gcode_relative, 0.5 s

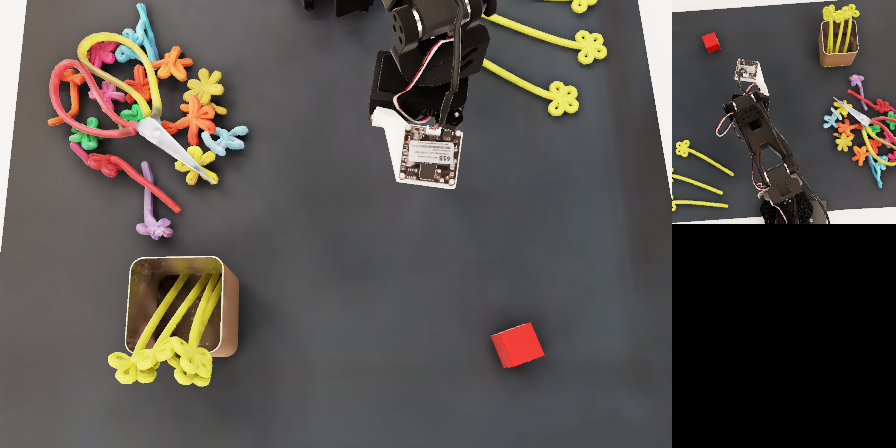R 179 83 60, 13 4 -99, -12 -99 -6, 18. Camera 385 14 561, -24 -1 -97, -4 100 0

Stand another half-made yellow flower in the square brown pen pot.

G91 G1 X-20.5 Y30.6 Z-2.7 A-1.2 B-1.3 C20.2 S16.9
